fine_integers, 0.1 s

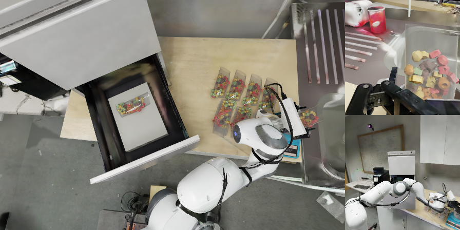R 631 -676 131, 24 -92 -31, -97 -25 -2, 88. Camera 438 -208 952, 24 12 -96, 3 -99 -11
63130,-67583,13073,16392,-12974,12143,8760

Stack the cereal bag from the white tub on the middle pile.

63182,-67534,13047,16429,-12943,12147,8480
